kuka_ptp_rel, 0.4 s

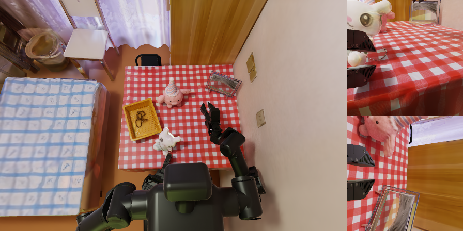R joints 2 -24 6 -136 -47 57 -36, 516 -194 158, 87 6 -49, 7 -100 0, 25. L joints 32 48 -56 -138 -88 44 -17, 226 53 37, 80 -37 -48, -45 17 -88, 27. Camera 71 36 1221, 34 -2 -94, -6 -100 0

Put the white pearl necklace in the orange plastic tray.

R: GRIP(27.7)
L: PTP_REL {A1 -2.59, A2 -4.24, A3 -0.12, A4 2.60, A5 -1.60, A6 0.02, A7 -3.15}
L: GRIP(24.0)
